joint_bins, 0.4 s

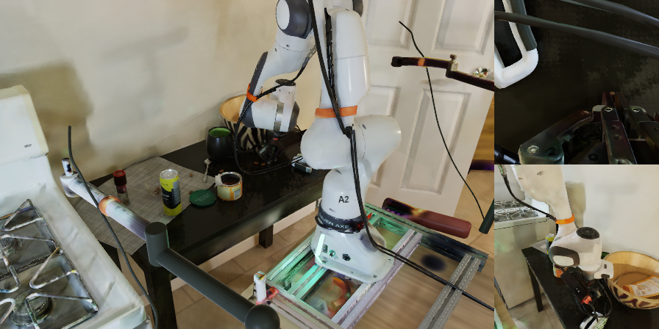R joints -26 22 2 -144 30 175 -45, 427 -231 14, 17 -2 -99, 17 99 1, 8. Camera -426 849 859, 57 -63 -52, -74 -67 0

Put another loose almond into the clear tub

131 122 124 125 124 124 132 0
